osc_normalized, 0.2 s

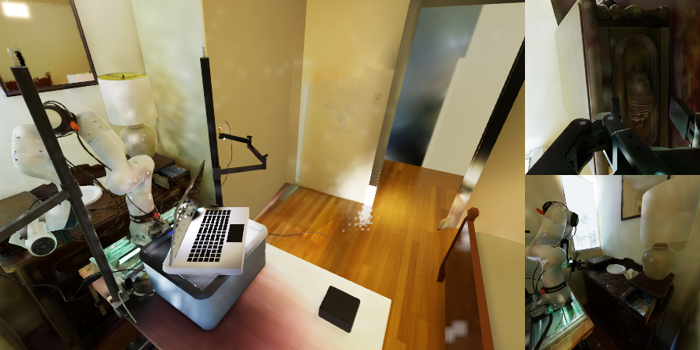R 349 337 71, 93 -9 -36, -36 5 -93, 48. Camera -1014 479 856, 49 -73 -47, -83 -55 0

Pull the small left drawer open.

[-0.005, 0.014, -0.035, -0.022, -0.036, 0.029, -0.13]
